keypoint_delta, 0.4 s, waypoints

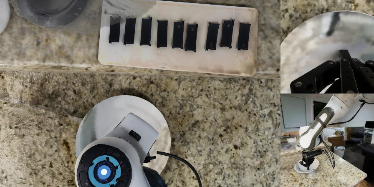R -48 784 -51, 1 100 -1, -99 0 -15, 2. Camera 803, -1 99 12, 100 1 0

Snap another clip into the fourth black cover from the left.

R505462514496500499505500501
